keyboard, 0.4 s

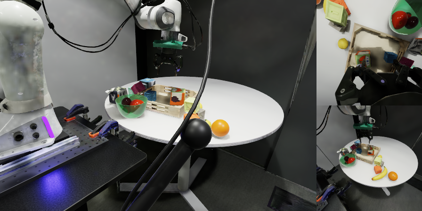R 45 266 1030, -6 100 -3, -97 -5 25, 84. Camera 437, 0 39 92, 100 0 0

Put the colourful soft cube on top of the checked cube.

> d25 f21 w14 i1 q3 l1
